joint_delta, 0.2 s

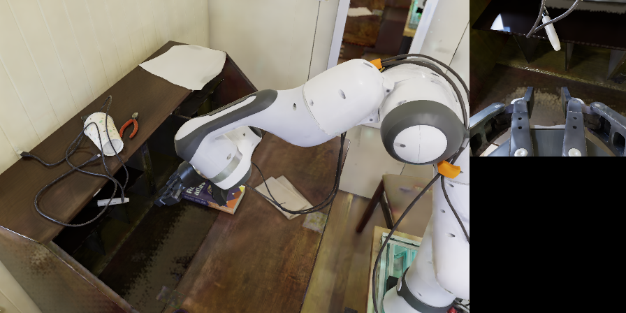R joints -4 17 7 -117 85 168 -89, 705 5 184, 66 26 -70, 24 -96 -14, 38. Camera 294 555 945, 25 -69 -68, -94 -33 0

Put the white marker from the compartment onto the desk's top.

R475568516588692490249501
